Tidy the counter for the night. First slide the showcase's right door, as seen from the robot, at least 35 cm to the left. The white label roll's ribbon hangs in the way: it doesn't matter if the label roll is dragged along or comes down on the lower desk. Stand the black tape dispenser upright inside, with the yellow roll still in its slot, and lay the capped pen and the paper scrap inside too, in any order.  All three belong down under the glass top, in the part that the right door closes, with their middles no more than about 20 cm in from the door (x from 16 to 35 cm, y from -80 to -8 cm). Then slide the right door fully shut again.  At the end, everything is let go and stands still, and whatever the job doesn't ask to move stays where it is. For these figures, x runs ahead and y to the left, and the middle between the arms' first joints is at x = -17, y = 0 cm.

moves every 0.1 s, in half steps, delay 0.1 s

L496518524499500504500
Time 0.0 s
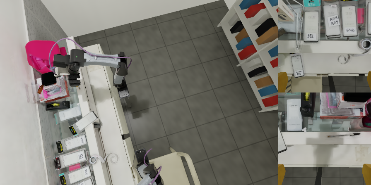C576 R394732338458590489469498595093 L441732164453587489473498596093

L491536547498500508500
L489546566496498513500
L487518546494494519500
L481508538493490523500
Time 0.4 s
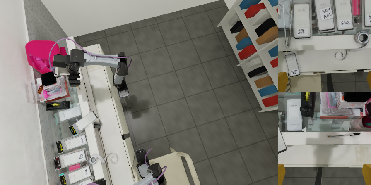C576 R394732338458590489469498595093 L442742174454589492479498598093

L476514541494488525500
L475530557494490523500
L480518542495488522500
L476512536496486526495
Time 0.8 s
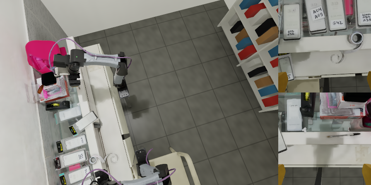C576 R394732338458590489469498595093 L440748184450586490480500598093

L472516539496484526495
L476528553496486526500
L477514539498486525500
L476512534498484527500
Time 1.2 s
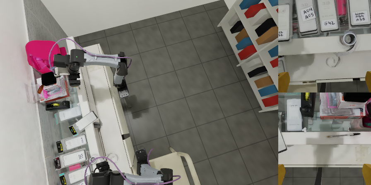C576 R394732338458590489469498595093 L439756193446584488481502598089

L472512539499484529500
L476524555497486528500
L477514539500486525500
L474512536500484525500
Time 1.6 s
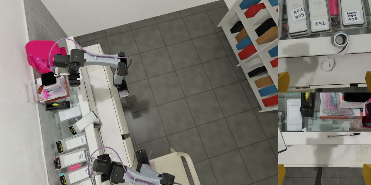C576 R394732338458590489469498595093 L438762202441580486481503598089

L470518541500484527500
L473534558498486525500
L475528544500486521500
L474522542501484523494
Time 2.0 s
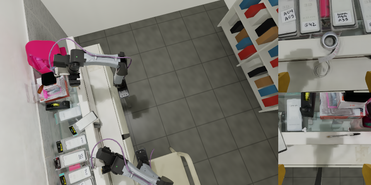C576 R394732338458590489469498595093 L436768211437575483480505598089

L472522546502484526494
L473534558501488523500
L478528543502488520500
L476524543501486521500
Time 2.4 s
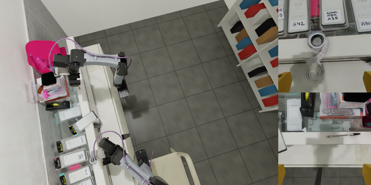C576 R394732338458590489469498595093 L434775220433571481479505598083

L476524549502488526500
L476538562500490525500
L481530544501490521500
L477526545501488521500
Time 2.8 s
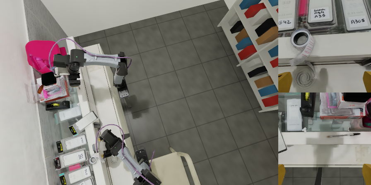C576 R394732338458590489469498595093 L432782229428567480478506597083

L478524549503488524500
L477534564501490523500
L477518551503490522500
L471510556506490525494
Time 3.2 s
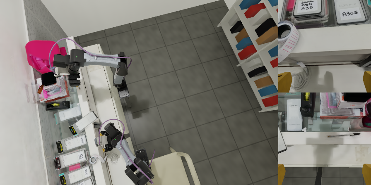C576 R394732338458590489469498595093 L432791236426564477477509597083

L466508565508490528494
L466522577506492527500
L472516560503492522500
L470516553505492525500
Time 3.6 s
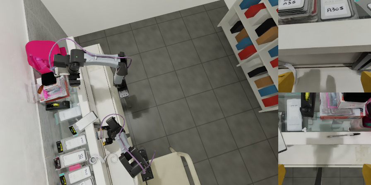C576 R394732338458590489469498595093 L429797246422559477477507597077

L465518556505494525500
L464532566502496526500
L472524554501496521500
L467524550503498522492
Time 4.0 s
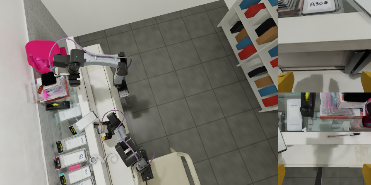C576 R394732338458590489469498595093 L426805254419554477477507597077

L461524548503498524492
L458532552503500524500
L464532547500502521500
L474512534499502516500
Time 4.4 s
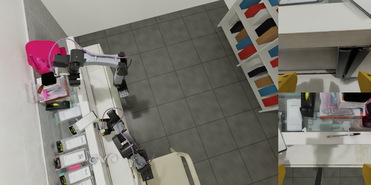C576 R394732338458590489469498595093 L422812260416549478477505597070

L472500529499500515495
L469498524499500515495
L466504520498500514500
L470510513496500511500
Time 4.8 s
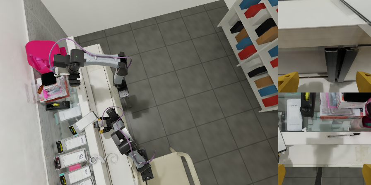C576 R394732338458590489469498595093 L419814264413546480479502598065

L474506510497498510500
L472502508497498510500
L471500505499496510500
L470504503497496510500
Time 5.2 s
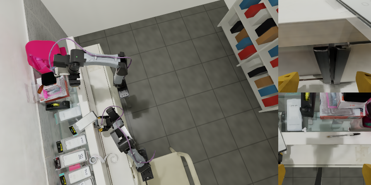C576 R394732338458590489469498595093 L417816266412544482481503598065

L473506500497496510500
L477502499498494508500
L480498496498494508500
L482494496498494508500
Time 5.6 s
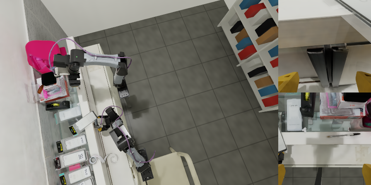C576 R394732338458590489469498595093 L415817267412543483482503598065

L485496493498494506500
L486498491498494506500
L486498491498494506500
L488498492496494505500
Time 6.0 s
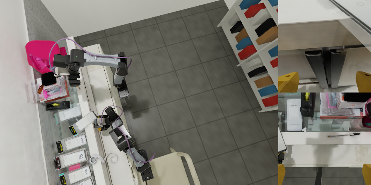C576 R394732338458590489469498595093 L414817267411542482481502598065

L493498496
L498498499
hold
hold
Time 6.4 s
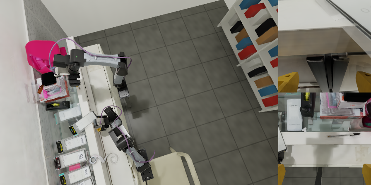C576 R394732338458590489469498595093 L413816266411540479479503598065

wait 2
L495500503
L491500503
L484498499
L479500493
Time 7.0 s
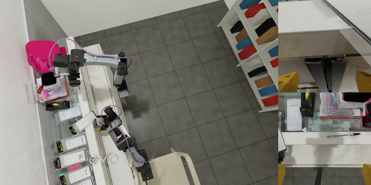C576 R394732338458590489469498595093 L412816267411540479479503598065

L483502494
L489502501
L490502499
L490502499
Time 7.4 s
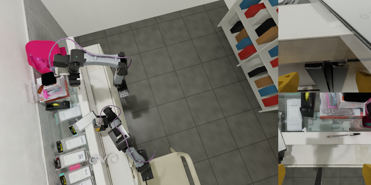C576 R394732338458590489469498595093 L412816266411540479479506598065

L490502499506500500495
L490502499506500500495
L492502498504500499492
L493502496503500499492
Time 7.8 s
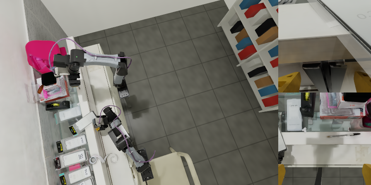C576 R394732338458590489469498595093 L411816267411540480480504598058

L494500494503498499492
L495500490500498500492
L494500492500498500492
L494498494504498501492
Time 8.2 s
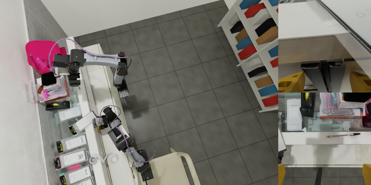C576 R394732338458590489469498595093 L411816267411540480481506598048

L493498496506498502492
L492496498508498502492
L492496499508498502492
L492496499508498501495
